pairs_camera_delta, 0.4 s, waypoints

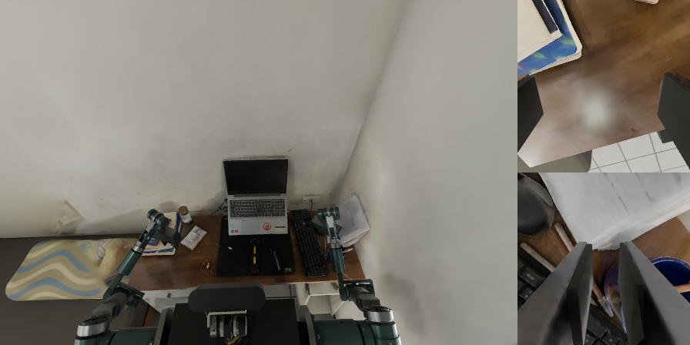R 396 340 1252, 40 54 74, 73 29 -62, 14. L -468 386 1219, 2 71 71, 95 21 -23, 62. Camera 1266, -2 -70 -71

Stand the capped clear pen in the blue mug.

R: position x=-9 y=+42 z=+47 rotation rx=-17.5 ry=-27.0 rz=-3.3 grip=-1 | L: position x=+0 y=+0 z=+0 rotation rx=+0.0 ry=+0.1 rz=+0.1 grip=-1
